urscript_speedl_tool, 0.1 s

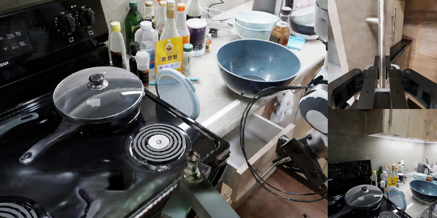R 360 741 649, -34 86 37, 59 50 -63, 12. Camera 667, 0 63 78, 100 0 0

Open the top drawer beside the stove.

speedl(in_tool([-0.002, 0.079, -0.037, -0.25, -0.01, -0.01]), a=5)
rq_move(255)
